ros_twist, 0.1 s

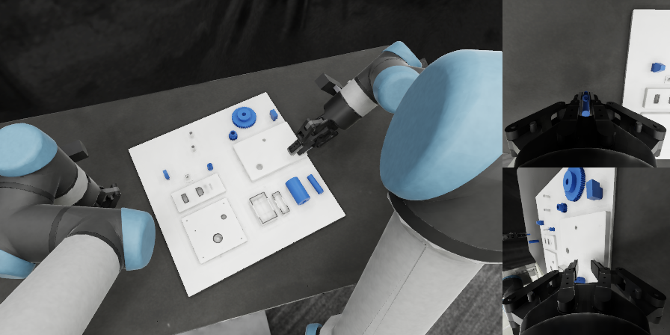R 509 -231 44, -14 73 -67, 13 -66 -74, 26. L 463 223 74, 1 0 -100, 18 -98 0, 11. Camera 161 -8 774, 41 -13 -90, -28 -96 0

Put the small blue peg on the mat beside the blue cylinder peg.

right_twist: {linear: {x: 0.000, y: 0.000, z: 0.000}, angular: {x: 0.00, y: 0.00, z: 0.00}}
right_gripper: {position: 0.026}
left_twist: {linear: {x: 0.000, y: -0.001, z: -0.031}, angular: {x: 0.00, y: 0.00, z: 0.00}}
left_gripper: {position: 0.000}
